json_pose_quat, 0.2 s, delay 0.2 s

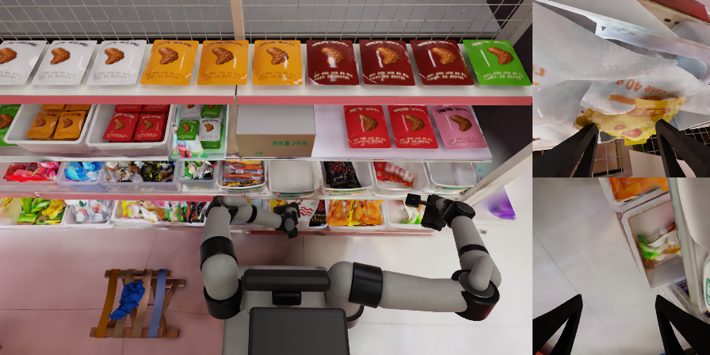R 301 -535 540, 11 -4 -99, 91 -39 12, 69. L 408 -8 320, 48 30 -82, -34 93 14, 55. Camera -106 33 1592, 47 2 -88, 2 -100 -1
{"right": {"position": [0.301, -0.535, 0.540], "rotation": [0.047, 0.833, 0.550, 0.037], "gripper": 0.069}, "left": {"position": [0.408, -0.008, 0.320], "rotation": [0.274, -0.146, 0.944, 0.115], "gripper": 0.055}}

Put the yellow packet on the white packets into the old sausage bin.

{"right": {"gripper": 0.070}, "left": {"position": [0.399, -0.012, 0.338], "rotation": [0.278, -0.148, 0.942, 0.117], "gripper": 0.015}}
